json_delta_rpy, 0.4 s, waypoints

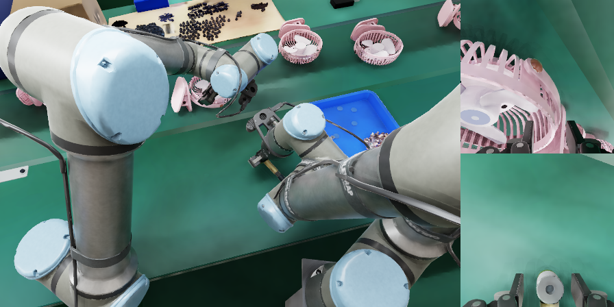R 362 -102 36, 28 29 -92, 71 -71 0, 50. L 549 103 79, 12 63 -77, -97 22 3, 34. Camera -90 -110 776, 52 12 -85, 12 -99 -6

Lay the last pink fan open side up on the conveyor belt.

{"right": {"position": {"x": -10.9, "y": -10.7, "z": 39.5}, "rotation": {"roll": 0.0, "pitch": 0.0, "yaw": -0.3}}, "left": {"position": {"x": -12.8, "y": -28.4, "z": 35.4}, "rotation": {"roll": 0.0, "pitch": -0.1, "yaw": 0.0}}}
